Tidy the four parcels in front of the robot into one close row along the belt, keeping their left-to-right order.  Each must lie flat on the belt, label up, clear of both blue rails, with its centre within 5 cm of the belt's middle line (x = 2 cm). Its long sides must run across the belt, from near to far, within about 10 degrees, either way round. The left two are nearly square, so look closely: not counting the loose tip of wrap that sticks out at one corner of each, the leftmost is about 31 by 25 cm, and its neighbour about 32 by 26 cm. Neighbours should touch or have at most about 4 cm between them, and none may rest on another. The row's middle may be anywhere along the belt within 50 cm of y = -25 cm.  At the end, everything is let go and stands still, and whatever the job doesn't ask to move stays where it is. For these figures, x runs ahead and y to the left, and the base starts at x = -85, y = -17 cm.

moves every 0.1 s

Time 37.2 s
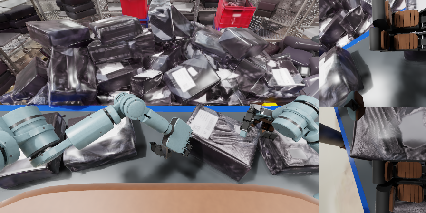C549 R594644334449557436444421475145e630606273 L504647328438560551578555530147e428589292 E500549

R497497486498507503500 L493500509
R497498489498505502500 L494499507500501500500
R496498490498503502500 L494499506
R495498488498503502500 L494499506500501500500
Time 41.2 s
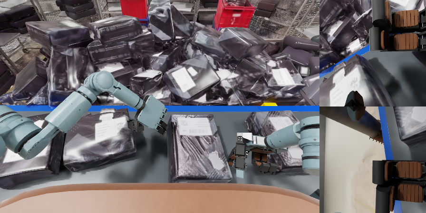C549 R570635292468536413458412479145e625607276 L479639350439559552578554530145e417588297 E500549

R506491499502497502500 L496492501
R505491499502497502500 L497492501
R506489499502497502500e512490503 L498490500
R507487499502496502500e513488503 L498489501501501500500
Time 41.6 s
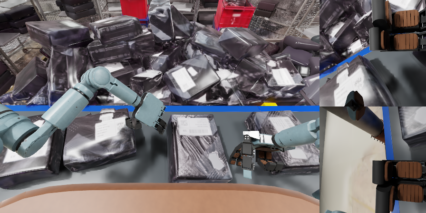C549 R572631291470537412461411475145e629605276 L478636350439560553579554529145e416587298 E500549

R508487500502496501500 L498488501
R507487500502496502500 L497488501
R504492500501498502500 L498493501
R503491500501498502500 L499493501500501499500e503502499
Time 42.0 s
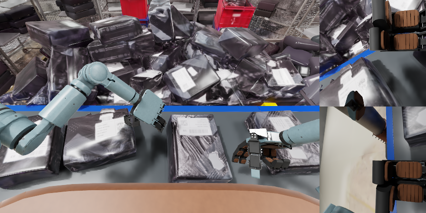C549 R575626291475538411465411471145e632602276 L477631351440559554579554529145e415585299 E500549

R504488499501496502500e509489503 L500489500e504502499
R505486500501496502500e511488503 L501488499
R506486500501496502500 L501488500501500499500
R505486500502496503500 L500488501
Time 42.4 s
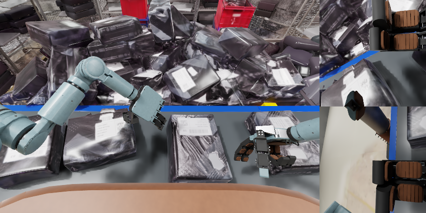C549 R577620290479539410471410468145e635598277 L477627350441560554580553529145e416585299 E500549

R502492500 L499493500
R500497500 L500498500
hold
hold
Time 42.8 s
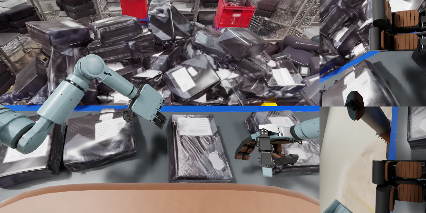C549 R578619291480540410472410467145e636598277 L477626350441560555580552529145e416585299 E500549

hold
L498499501500499500500e499500500
L491499503499495500500e497501500
L482498507497488500500e495503500
L473499510495482500500e494504500
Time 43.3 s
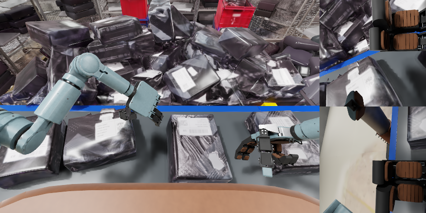C549 R578619291480540410472410467145e636598277 L472625352435562544576553537145e414586299 E500549

L466499511493478500500e491505500
L458498512492473500500e489506500
L452498513492469499500e487508499
L446499512492465498500e485509498
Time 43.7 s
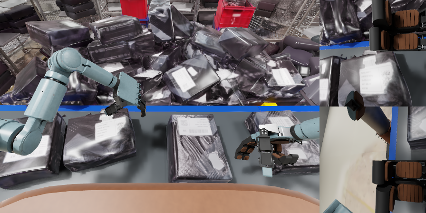C549 R578619291480540410472410467145e636598277 L453624357425566504555559559145e409588299 E500549

L442500510491462498500e484509498
L440501508491461497500e484508498
L439500506491459497500e483508498
L438500504492458496500e483507497
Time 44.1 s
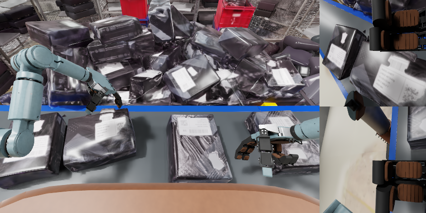C549 R578619291480540410472410467145e636598277 L428624360443566452516567573145e402592298 E500549

L440500502494459496500e483508496
L443501500494461496500e483507496
L448500499495465496500e485505497
L455500498497469497500e487505497
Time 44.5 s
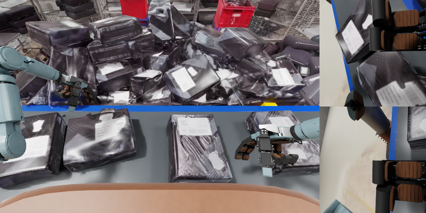C549 R578619291480540410472410467145e636598277 L405624360484563424480573565145e396595297 E500549

L463500497498474497500e489504497
L472500497499481498500e491503498
L484499499499489499500e495501499
L494499500499497500500e498499500
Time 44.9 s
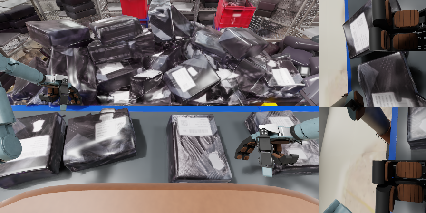C549 R578619291480540410472410467145e636598277 L395625359504562422467575558146e393596296 E500549

L499500500
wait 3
R500500501e500499501
R498499501499501500500e499499501
R495499501499502501500e498499502
